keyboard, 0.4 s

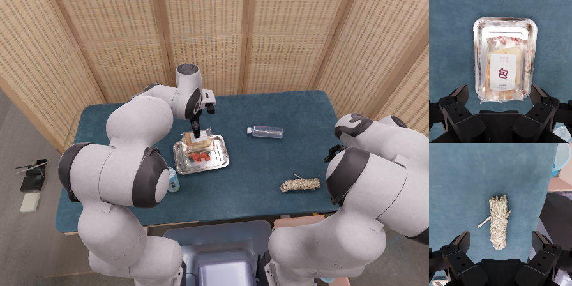R 462 979 491, -34 94 -3, 10 0 -99, 85. L -94 910 663, 0 100 1, 23 1 -97, 85. Camera 1130, -1 84 54, 100 1 0

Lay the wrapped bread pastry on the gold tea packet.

L> f1
